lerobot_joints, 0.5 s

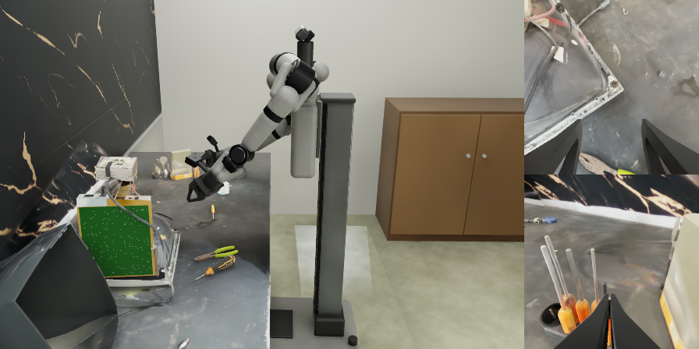R joints 16 48 -7 -86 38 -28 -33, 500 -295 92, 84 52 -14, 52 -85 -1, 2. L joints -42 97 -79 -109 61 -10 -12, 392 362 203, 64 -32 -70, -45 -89 0, 49. Torso joints 705. Base. Camera 92 1887 842, 5 -94 -34, -100 -5 0
{"right_j1.pos": 15.6, "right_j2.pos": 48.1, "right_j3.pos": -6.6, "right_j4.pos": -85.7, "right_j5.pos": 38.0, "right_j6.pos": -28.5, "right_j7.pos": -33.5, "right_grip.pos": 2, "left_j1.pos": -42.5, "left_j2.pos": 96.7, "left_j3.pos": -79.4, "left_j4.pos": -109.2, "left_j5.pos": 61.3, "left_j6.pos": -10.4, "left_j7.pos": -12.1, "left_grip.pos": 54, "t1.pos": 705.5, "forward.pos": 0.0, "left.pos": 0.0, "turn_left.pos": 0.0}

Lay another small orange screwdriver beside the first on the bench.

{"right_j1.pos": 18.1, "right_j2.pos": 54.6, "right_j3.pos": -6.0, "right_j4.pos": -94.3, "right_j5.pos": 42.0, "right_j6.pos": -25.5, "right_j7.pos": -29.8, "right_grip.pos": 0, "left_j1.pos": -42.5, "left_j2.pos": 96.7, "left_j3.pos": -79.4, "left_j4.pos": -109.2, "left_j5.pos": 61.3, "left_j6.pos": -10.4, "left_j7.pos": -12.1, "left_grip.pos": 55, "t1.pos": 705.5, "forward.pos": 0.0, "left.pos": 0.0, "turn_left.pos": 0.0}
